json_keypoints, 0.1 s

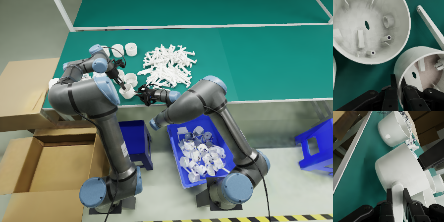R 621 181 57, 40 84 -38, 59 9 81, 16. L 674 273 48, -20 -36 -91, -74 -56 38, 5. Camera -91 -3 1043, 50 -1 -87, -3 -100 0
{"right": {"points": [574.1, 80.3, 102.2, 611.0, 179.3, 42.6, 632.0, 182.4, 71.6]}, "left": {"points": [697.8, 316.5, 157.4, 664.2, 266.1, 53.0, 682.9, 280.3, 43.2]}}

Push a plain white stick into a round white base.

{"right": {"points": [574.6, 82.5, 102.2, 616.2, 182.2, 49.1, 627.9, 183.9, 65.2]}, "left": {"points": [698.1, 316.6, 157.4, 666.4, 267.9, 51.9, 681.2, 279.0, 44.2]}}
